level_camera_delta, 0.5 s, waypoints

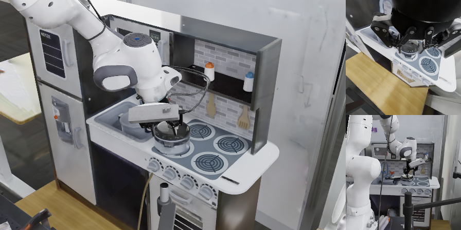R -26 668 1002, 17 95 24, 98 -15 -11, 62. Camera 778, 0 52 86, 100 0 0

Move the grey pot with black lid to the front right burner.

R504536502501509500499
